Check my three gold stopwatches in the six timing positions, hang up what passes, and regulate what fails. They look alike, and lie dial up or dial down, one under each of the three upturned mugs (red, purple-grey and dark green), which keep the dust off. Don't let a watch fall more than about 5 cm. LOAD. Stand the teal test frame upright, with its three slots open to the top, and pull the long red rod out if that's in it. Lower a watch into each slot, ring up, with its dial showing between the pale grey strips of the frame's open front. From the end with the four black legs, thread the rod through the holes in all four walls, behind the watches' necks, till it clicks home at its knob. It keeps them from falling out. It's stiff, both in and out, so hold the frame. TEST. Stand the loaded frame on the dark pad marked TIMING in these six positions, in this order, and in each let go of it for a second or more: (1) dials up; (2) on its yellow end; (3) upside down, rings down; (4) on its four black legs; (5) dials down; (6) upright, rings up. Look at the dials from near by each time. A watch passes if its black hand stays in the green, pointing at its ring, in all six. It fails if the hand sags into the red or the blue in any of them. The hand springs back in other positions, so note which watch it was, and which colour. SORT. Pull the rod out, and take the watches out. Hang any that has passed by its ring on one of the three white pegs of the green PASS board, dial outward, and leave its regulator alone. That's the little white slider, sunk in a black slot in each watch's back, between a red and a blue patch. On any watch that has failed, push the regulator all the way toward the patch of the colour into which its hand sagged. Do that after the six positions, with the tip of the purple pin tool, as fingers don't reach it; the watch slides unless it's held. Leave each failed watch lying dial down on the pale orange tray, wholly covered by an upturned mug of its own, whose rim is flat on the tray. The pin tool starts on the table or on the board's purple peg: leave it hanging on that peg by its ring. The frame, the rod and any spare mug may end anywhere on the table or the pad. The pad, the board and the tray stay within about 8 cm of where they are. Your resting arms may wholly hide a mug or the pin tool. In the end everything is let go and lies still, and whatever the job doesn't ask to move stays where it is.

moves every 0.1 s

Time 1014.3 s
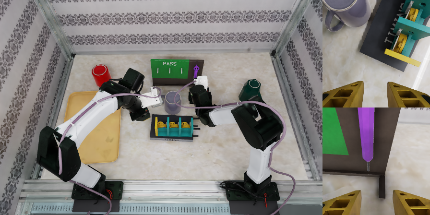C558 R532722407504542591600494499032 L473704365534592520532508406024

R487471514511500508500
R487471514511500507500
R486471514511500507500
R487473513510499507500
R491480509508499506500
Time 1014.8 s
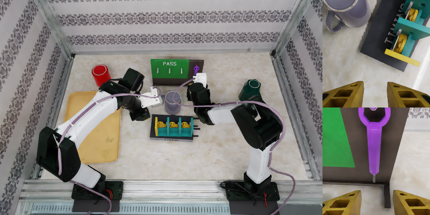C558 R530718409503538592600497498032 L473704365534592520532509406024

R495487505506500504500
R497493503503500502500
R498496501
hold
hold
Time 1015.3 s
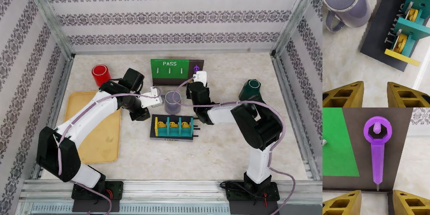C558 R529715411502534594600500498032 L473704365534592520532509406024

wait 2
R501499506501500500500
R501498511
R502498515501501500500
R503499515501501499500
R503500513
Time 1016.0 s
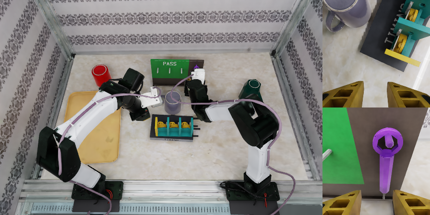C558 R527714414501532595600502498032 L473704365534592520532509406024

R506502512500501498500
R507502511
R507502508
R507502508500501498500
R506502509
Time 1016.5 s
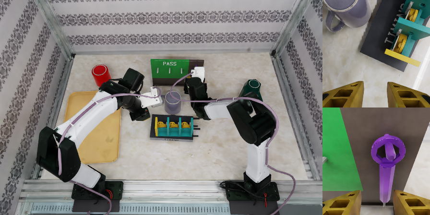C558 R527714417502531595600502497032 L473704365534592520532509406024

R506502508
R507502506
R507502504500500497500
R507502503500500497500
R506502503499500497500
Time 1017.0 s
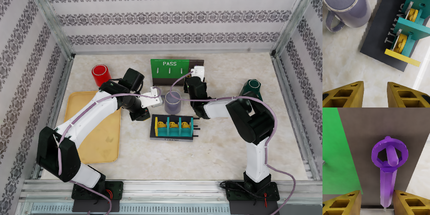C558 R527714418503531595600502497032 L473704365534592520532509406024

R506502503499500497500
R506502503
R503502501
R500502500
R498502499
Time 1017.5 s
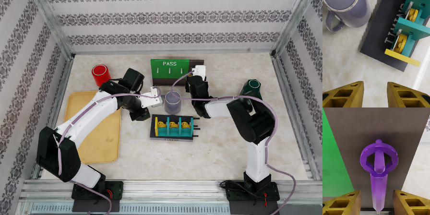C558 R529714419504531595600500496032 L473704365534592520532509406024

R498502499
R498502499
R498502499
R498502499
R498502499
R499502499
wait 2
R500501500500500500467
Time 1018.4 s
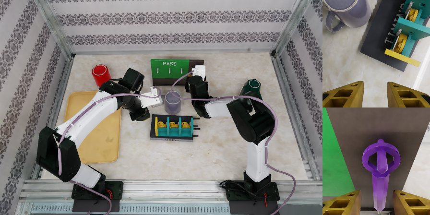C558 R528714419503531595600500496032 L473704365534592520532509406024

R500501500500500500467
R500501500500500500488
R500501500500500500489
R500501500500500500489
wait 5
R500499500 L511504497500507502500
R500497500 L522507494500513503500
R500496497 L532511491500519504500
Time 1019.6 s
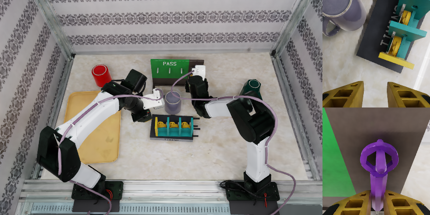C558 R528714419504531595600500496012 L477704363534592518525509404024

R500494494 L535513493499521504500
R500493489500499500490 L535514495499521505500
R501493485 L535513495499522504500
R501492481500498501490 L525510496499516503500
R501491477 L513507497499510502500
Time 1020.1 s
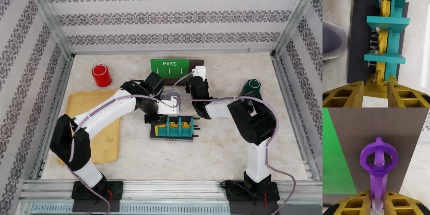C558 R529714417503531595600500497012 L489708360534594510502510400024

R501486469500497501490 L504505499499505502500
R501482463500497502490 L503504500499503501500
R503471461500497501490 L503504500
R505458464502498502490 L502504500
R506452470503498503490 L502504500
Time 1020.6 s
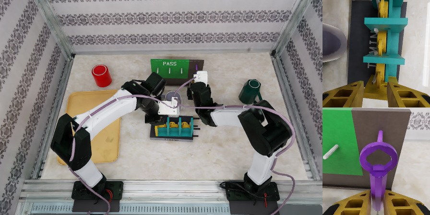C558 R528710407499533594600499502012 L489708360534594509499510401024

R507457465505494501490 L502503500
R507468459505489499490 L501502499
R505480460504487497490
R501480459507482496490 L499500498
R497477458509478496490
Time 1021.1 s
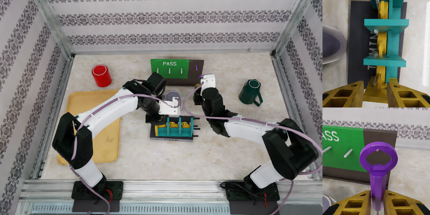C558 R532699393487529595599497515012 L490709360534594508498510400024

R497475453512475496490
R495467453515473497490
R495464454516472498490
R495465454516472498490
R496470453515472497490
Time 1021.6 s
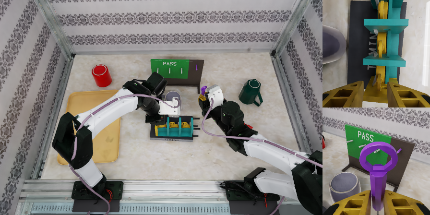C558 R531690376458517589589489544012 L490709360534594508498509400024

R495478451514472495490
R494487451512471493490
R492492452510471492490
R490495454509471492490
R488497454509470492490
